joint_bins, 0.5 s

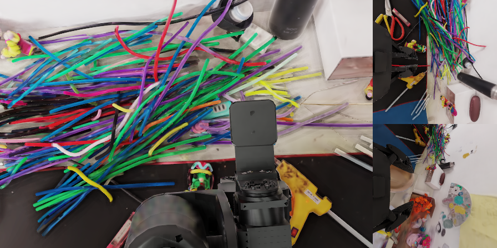R joints 32 -8 -61 -139 -2 43 78, 265 -449 249, 76 30 -58, 37 -93 1, 92. L joints 12 19 -15 -135 94 67 83, 287 96 105, 42 -12 -90, -8 -99 10, 16. Camera 151 200 767, 33 -4 -94, -10 -99 0

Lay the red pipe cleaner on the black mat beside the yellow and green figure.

128 128 128 128 128 128 128 255 126 131 126 128 129 125 129 45
